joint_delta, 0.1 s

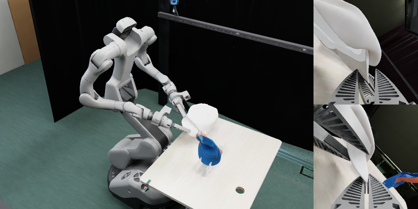R joints -102 -17 -21 -122 -42 -14 3, 348 -47 125, 91 31 -27, 41 -61 68, 7. L joints 106 18 6 -120 -64 19 -17, 296 9 172, 77 -63 -8, -27 -44 86, 45. Base. Camera 1011 -1356 1321, -47 68 -56, 82 57 0

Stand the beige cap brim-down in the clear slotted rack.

R500500500500500500500493 L494498503503501501503501 B500500500
